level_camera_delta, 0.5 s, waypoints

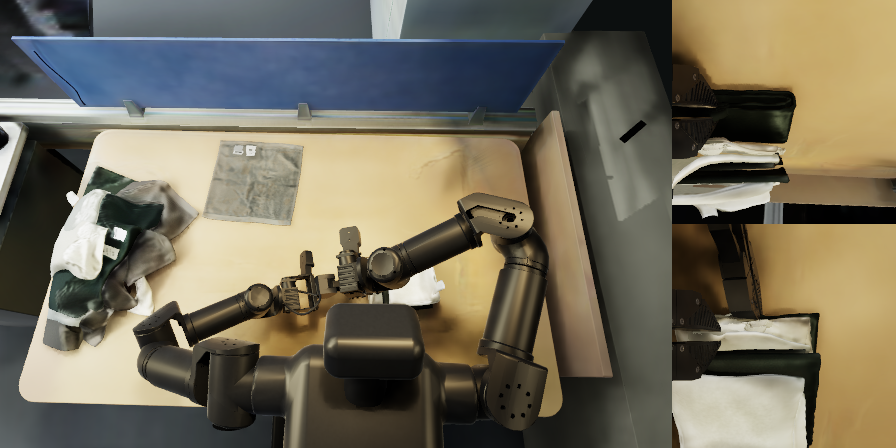R 107 1093 222, 27 96 3, 96 -27 10, 9. L 96 1169 251, 90 42 13, 42 -91 5, 9. Camera 1200, 0 93 36, 100 0 0

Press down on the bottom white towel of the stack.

R498506500500500498491 L472490499500500500515
